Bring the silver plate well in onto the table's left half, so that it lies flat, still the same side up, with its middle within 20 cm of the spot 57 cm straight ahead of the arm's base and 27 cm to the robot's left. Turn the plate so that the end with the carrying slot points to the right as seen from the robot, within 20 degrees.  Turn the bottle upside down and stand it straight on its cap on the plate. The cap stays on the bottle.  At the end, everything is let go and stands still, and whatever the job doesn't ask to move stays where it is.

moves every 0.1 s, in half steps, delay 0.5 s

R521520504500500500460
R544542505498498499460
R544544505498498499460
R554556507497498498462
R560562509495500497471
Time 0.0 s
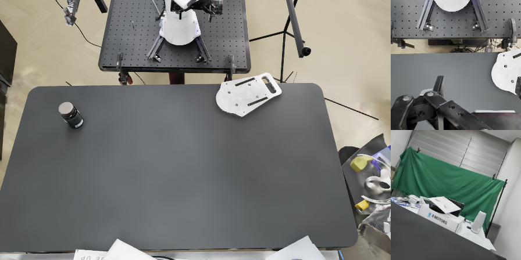C563 R498670436492595531600508499088e484594532

R566568510493500496480
R570572512491496495489
R570576512490494494500
R572576513488494493500
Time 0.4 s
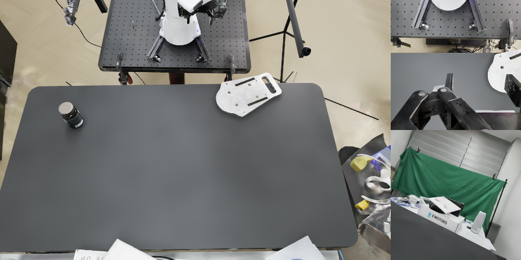C563 R502674436492595531600508501063e484594531

R552556511490498497500
R551556512491496495500
R555558510490496494500
R565568509489494491500
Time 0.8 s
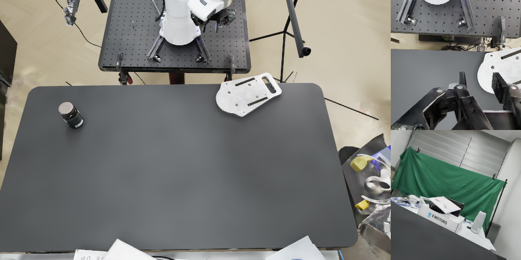C563 R511683437494596528600505505038e484594531

R549554509491496495500
R550558510492494493500
R556560508491494492500
R566568510490492489500
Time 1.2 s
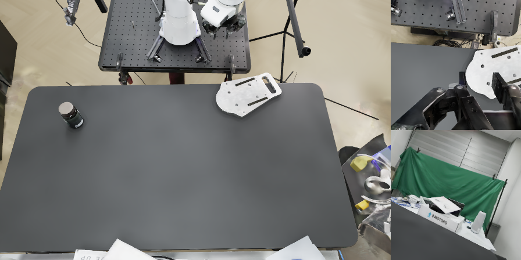C563 R520692438496597524600502509038e484594531

R549554511492494493500
R549556511492494493500
R553560509492494490500
R565568509490492489500
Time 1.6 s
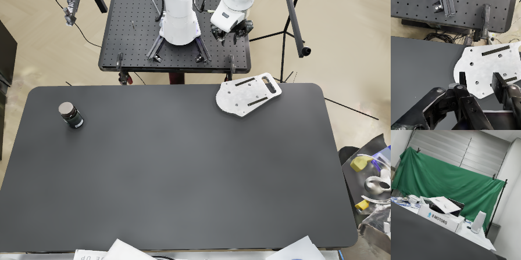C563 R529701439499598519599498513038e484593529

R549556509494492491500
R550558510494490491500
R554560507492490490500
R564568511491488488500
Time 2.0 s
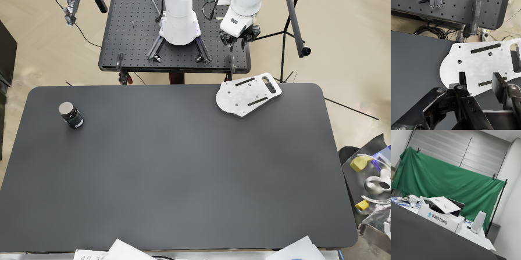C563 R536708440502599516598496517038e484592526

R548556510494490491500
R549558511496490491500
R553560509495490490500
R563568508493488489500
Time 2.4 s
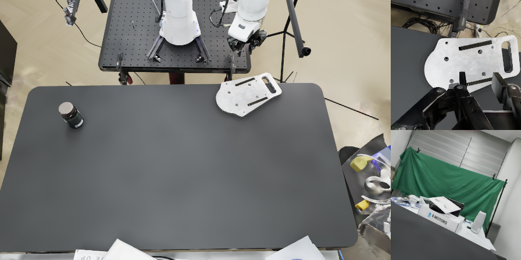C563 R546717441506599512597492522038e487591520

R548556510495490490500
R549560511496488491500
R553564509495488490500
R563570508493488489500
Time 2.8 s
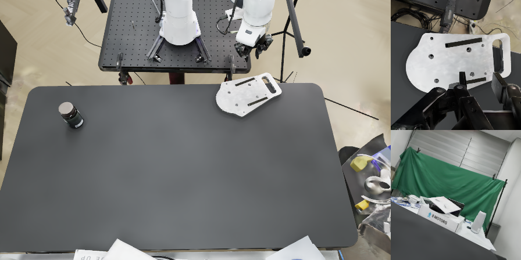C563 R553725442509599509596489526038e489590513

R553556509496490491500
R558558509498492492500
R561562507498492492500
R565564505496492491500
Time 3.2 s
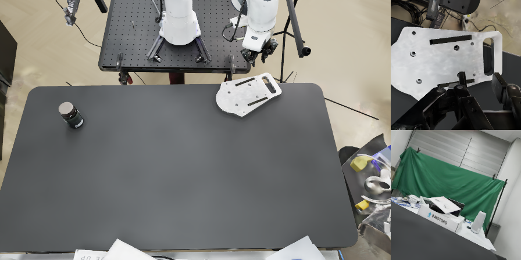C563 R561734443514599506594485532038e494591502

R555556505498492492500
R548554506500496496500
R542548504
R538542502
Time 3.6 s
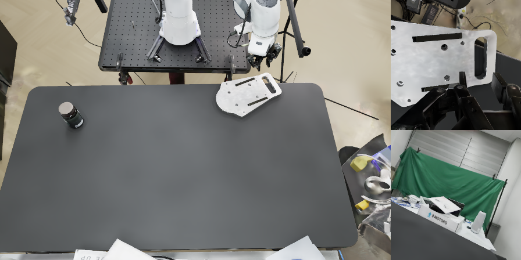C563 R567741445517598504592483535038e499593493

R532536501
R527530498
R523524497
R518520497498502499500
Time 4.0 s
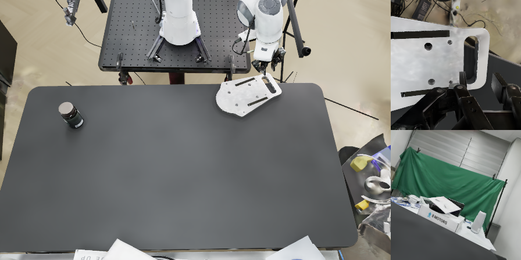C563 R574749446520598504590480539038e505597482

R516518496
R514518497
R514518497
R511514497
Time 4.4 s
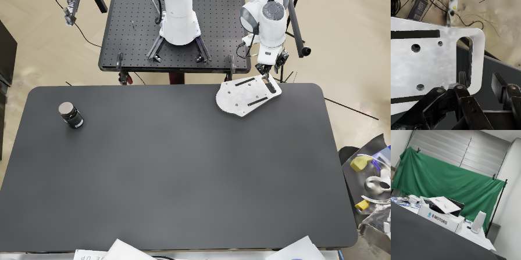C563 R579755447520598505590479540038e510600476

R508508498
R505504496
R503500495
R500500496
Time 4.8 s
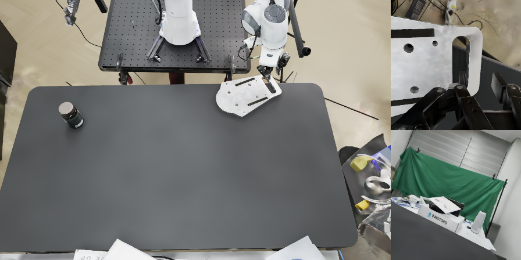C563 R581757447521598505589479540038e512602474

R500500496
hold
hold
hold
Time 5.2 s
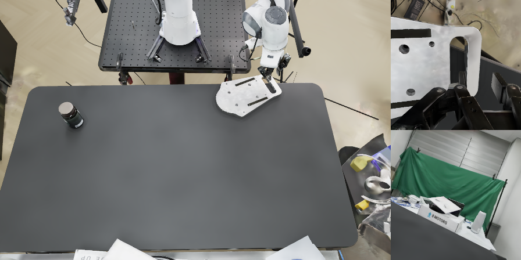C563 R582759447521598505589479540038e513603473

hold
hold
R501524503499498497500
R502544504
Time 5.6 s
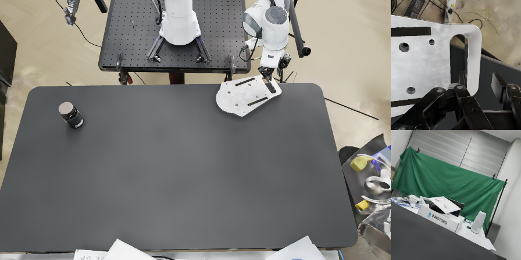C563 R582759446521598504590479539038e514604473

R503548507
R505554508
R510548503
R513542498
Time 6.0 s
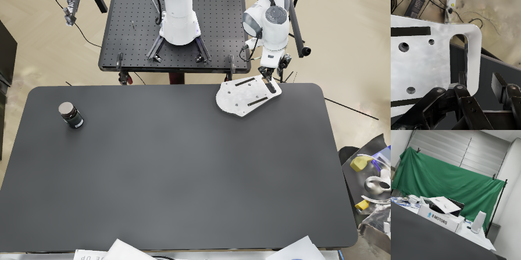C563 R582759446521598504590479539038e514604472

R514536497
R512530496
R509520496
R508516495
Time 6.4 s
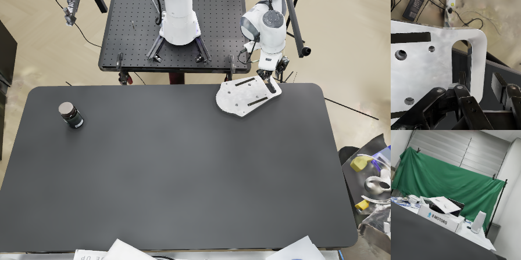C563 R582765448522598504590479539038e517608469

R507516497
R507518497
R507520497
R507514497
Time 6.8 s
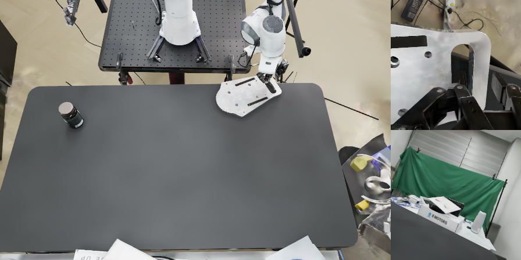C563 R583770448522598504590478539038e521612465

R505510496
R503504495
R502502497
R502500497
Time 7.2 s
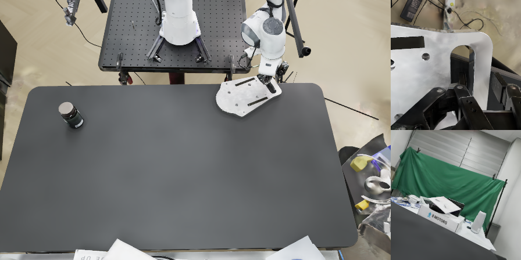C563 R584773448522598504590478538038e522614464

hold
hold
hold
hold
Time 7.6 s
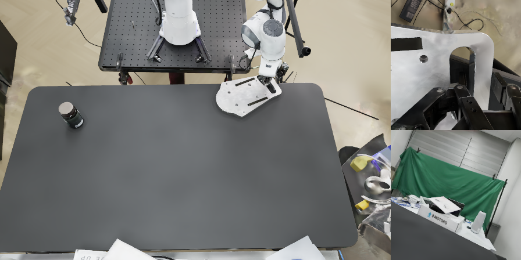C563 R584774448522598504590478538038e523615463

hold
hold
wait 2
R500500500501500498462
R500500500501500498462
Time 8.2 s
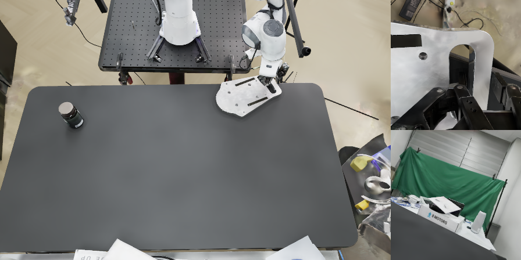C563 R585774447522597504589478540038e523615463

R498500499501500498465
R498500499503502499474
R496500500503502499475
R496500500503502499475
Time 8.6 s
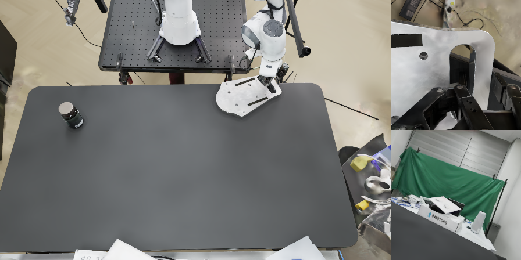C563 R585774447522597504589478540037e523615463

R496500500503502499475
R496500500
R496500500
hold
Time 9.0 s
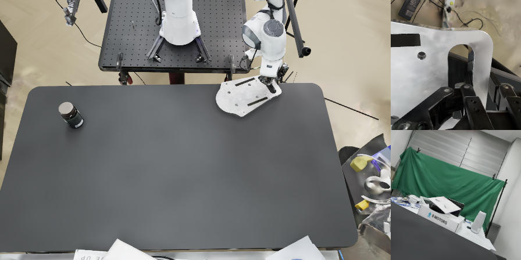C563 R585774448522597504589478540025e523615463

hold
R498476503
R498454503
R480446514499484502490
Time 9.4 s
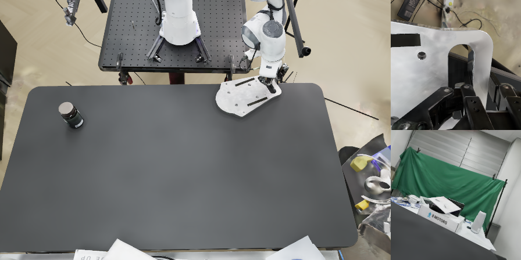C563 R585774447523597505589477540025e522615462

R465440523499470502490
R444440527497454501490
R428440522496444500490
R413446508491440499490
R407452495489438498490
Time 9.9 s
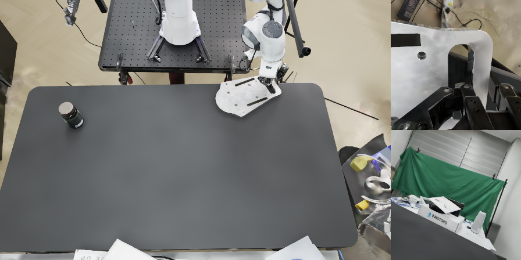C563 R584773448523597506589477540025e520615461

R403458483489436498490
R402462476489434498490
R401464466489434498490
R401468463488436500490
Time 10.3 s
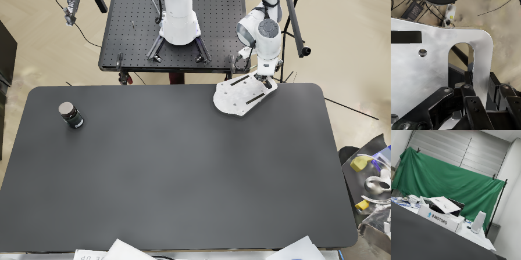C563 R578771453521597513580475554025e514612460

R429468464488450500490
R435470453488452500490
R436470447487450502490
R447470449486456501490
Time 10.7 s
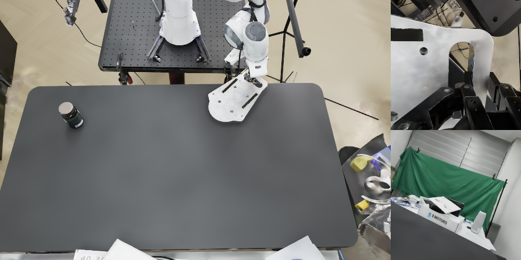C563 R564769453519596519561473574025e502609456

R443472435486454501490
R439472428486450501490
R448472428487454502490
R446472416487454502490
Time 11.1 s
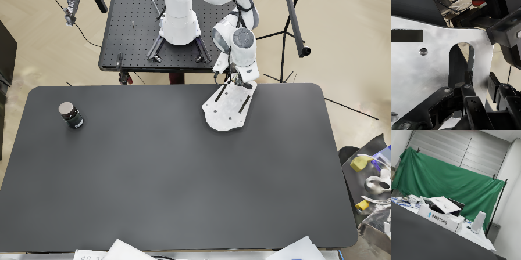C563 R551769450515596524542472586025e492608455

R447474407487452502490
R455474409487454502490
R454476402487452502490
R454478395487452502490
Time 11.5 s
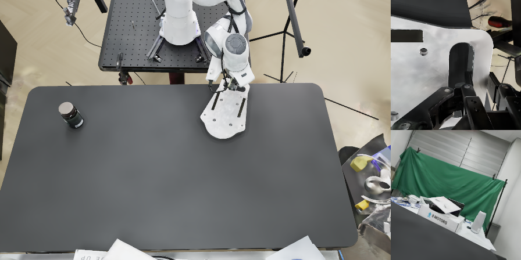C563 R541769445512596526525472593025e486607455

R458480400490454501490
R462482393490454501490
R467484389491452499490
R474486393491454499490
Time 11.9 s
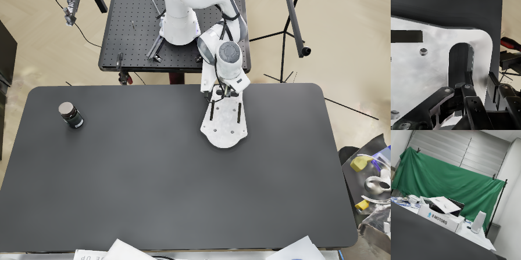C563 R532768436508596527506473596024e480607455

R477488388493454500490
R479488384493452500490
R483488389493454500490
R486488384493454500490
